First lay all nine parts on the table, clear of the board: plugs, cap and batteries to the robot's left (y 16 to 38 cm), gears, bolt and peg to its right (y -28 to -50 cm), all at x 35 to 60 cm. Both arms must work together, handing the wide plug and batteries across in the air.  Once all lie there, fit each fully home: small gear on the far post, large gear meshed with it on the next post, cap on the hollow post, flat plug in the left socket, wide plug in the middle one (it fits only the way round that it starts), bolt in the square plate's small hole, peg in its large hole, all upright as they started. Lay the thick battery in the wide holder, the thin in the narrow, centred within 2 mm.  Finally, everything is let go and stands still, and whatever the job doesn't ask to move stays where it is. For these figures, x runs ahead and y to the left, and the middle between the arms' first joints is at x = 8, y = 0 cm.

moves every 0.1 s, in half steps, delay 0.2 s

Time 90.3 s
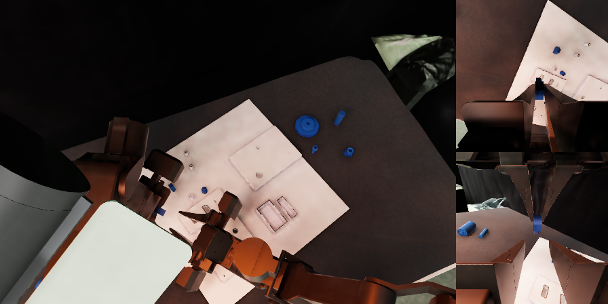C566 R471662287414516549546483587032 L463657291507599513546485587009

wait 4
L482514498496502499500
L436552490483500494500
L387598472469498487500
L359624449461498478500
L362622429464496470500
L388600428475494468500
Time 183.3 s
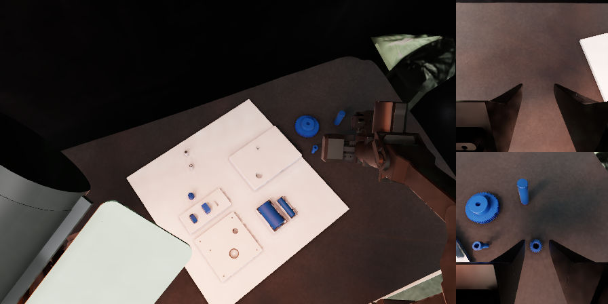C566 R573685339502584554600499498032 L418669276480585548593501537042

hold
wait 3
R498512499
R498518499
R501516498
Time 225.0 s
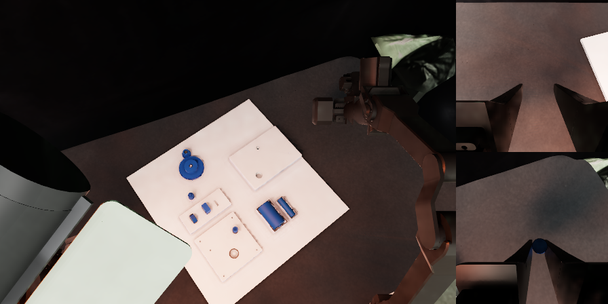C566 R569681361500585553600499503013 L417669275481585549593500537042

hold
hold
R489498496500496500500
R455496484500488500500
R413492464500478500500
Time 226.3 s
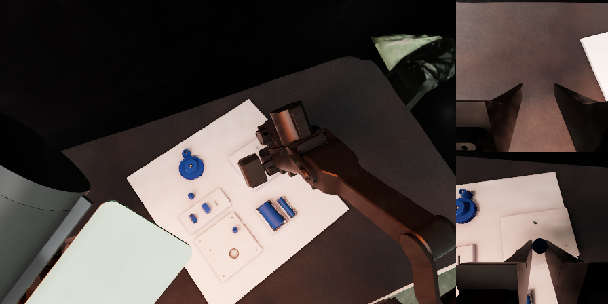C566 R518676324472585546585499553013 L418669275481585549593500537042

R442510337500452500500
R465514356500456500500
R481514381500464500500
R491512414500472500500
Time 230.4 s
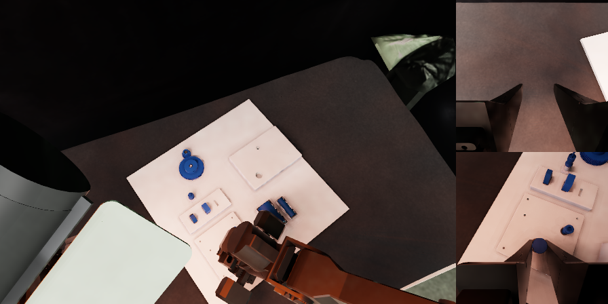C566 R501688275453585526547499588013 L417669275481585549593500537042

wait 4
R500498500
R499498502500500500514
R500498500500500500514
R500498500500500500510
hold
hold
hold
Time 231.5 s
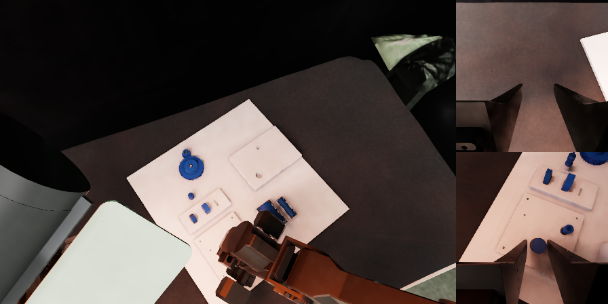C566 R501687275454585526547499588026 L417669275481585549593500537042

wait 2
R500492500
R500482500
R500478500
R500478500
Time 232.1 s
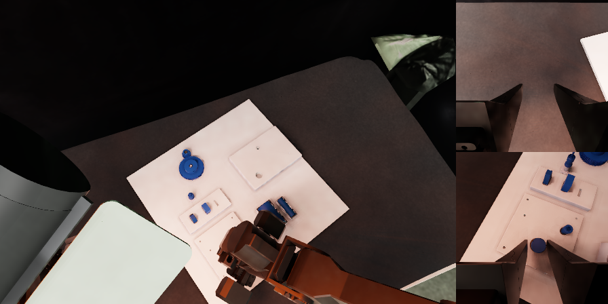C566 R501686275454585526547499588025 L417669275481585549593500537042

R500478500
R500478500
R500478500500500500505
R500480500500500500505
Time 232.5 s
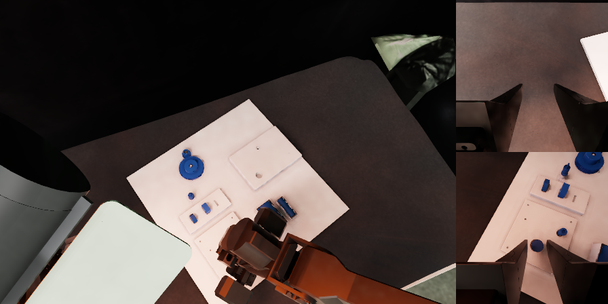C566 R501682275454585526547499588025 L417669275481585549593500537042

R500488500
R500496500
hold
hold
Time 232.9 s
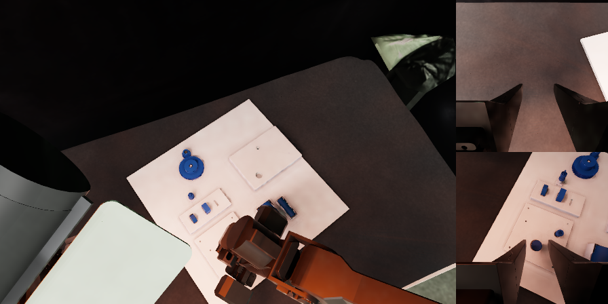C566 R501679275454585526547499588029 L417669275481585549593500537042

R504498508500504500500
R513492530500512500500
R528482563500524500500
R542474590500534500500
R562470605500540500500
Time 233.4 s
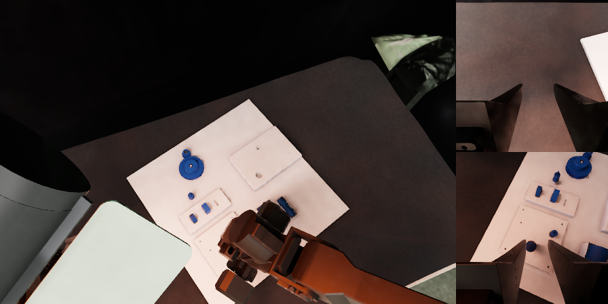C566 R502677279455585529552499585029 L417669275481585549593500537042

R577466611500544500500
R594466610500548500500
R602466600500548500500
R603468586500544500500
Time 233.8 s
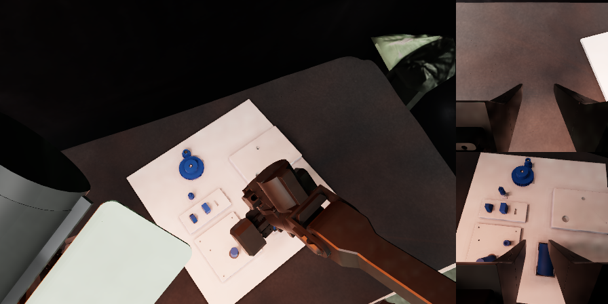C566 R515671300465585540574499567029 L417669275481585549593500537042

R595472568500538500500
R577480547500528500500
R548488526500516500500
R519494511500506500500
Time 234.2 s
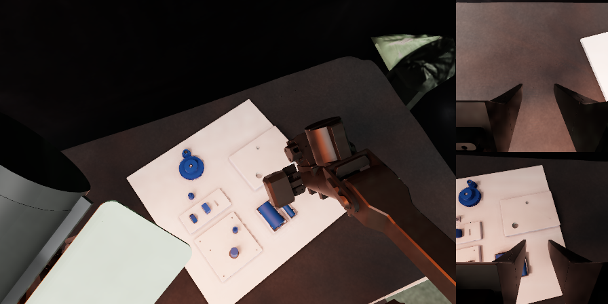C566 R535665316478584549590499543029 L417669275481585549593500537042

hold
hold
hold
hold
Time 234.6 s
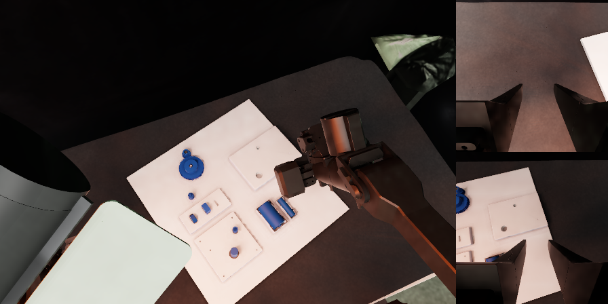C566 R539664319480584550592499538029 L418669275481585549593500537042

hold
hold
hold
hold
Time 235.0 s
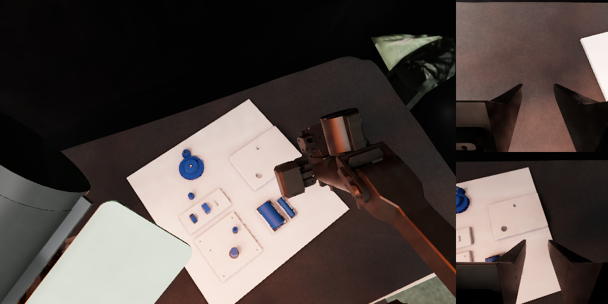C566 R539664319480584550592499538029 L418669275481585549593500537042

hold
hold
hold
hold
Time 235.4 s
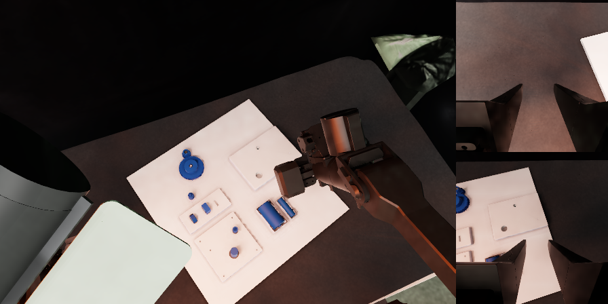C566 R539664319480585550592499538029 L418669275481585549593500537042

hold
hold
hold
hold
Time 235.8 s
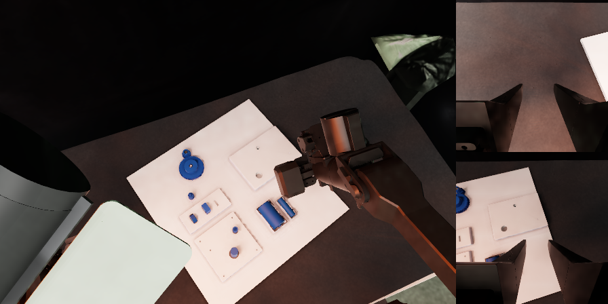C566 R539664319480585550592499538029 L417669275481585549593500537042

done
